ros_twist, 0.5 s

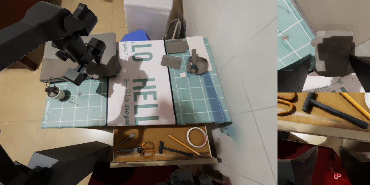R 131 -184 -54, 35 11 -93, 42 -91 5, 39. L 432 256 64, 0 0 -100, 98 -20 0, 66. Camera 242 5 519, 30 9 -95, 26 -96 0

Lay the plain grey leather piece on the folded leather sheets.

right_twist: {linear: {x: 0.000, y: 0.000, z: 0.000}, angular: {x: 0.00, y: 0.00, z: 0.00}}
right_gripper: {position: 0.039}
left_twist: {linear: {x: 0.063, y: 0.191, z: -0.036}, angular: {x: 0.00, y: 0.01, z: 0.35}}
left_gripper: {position: 0.062}
